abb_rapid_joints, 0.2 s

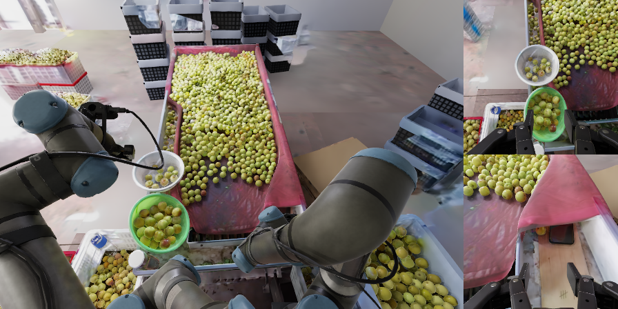R joints -45 -103 -145 -170 -59 220, 387 -249 127, 70 -6 -72, -8 -100 1, 54. L joints -46 -54 -110 -86 72 40, 372 308 577, 48 -1 -88, 0 -100 1, 45. Camera -81 -9 1083, 68 -2 -73, 0 -100 2
T_ROB_R: MoveAbsJ [-45.1,-102.9,-145.4,-170.0,-59.1,220.0], vmax, fine, tool0;
T_ROB_R: g_MoveTo 54.2;
T_ROB_L: MoveAbsJ [-46.1,-53.9,-109.7,-86.1,71.9,40.4], vmax, fine, tool0;
T_ROB_L: g_MoveTo 44.8;

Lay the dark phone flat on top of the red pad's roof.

T_ROB_R: MoveAbsJ [-50.7,-108.7,-147.0,-162.0,-59.5,218.5], vmax, fine, tool0;
T_ROB_R: g_MoveTo 54.4;
T_ROB_L: g_MoveTo 44.7;
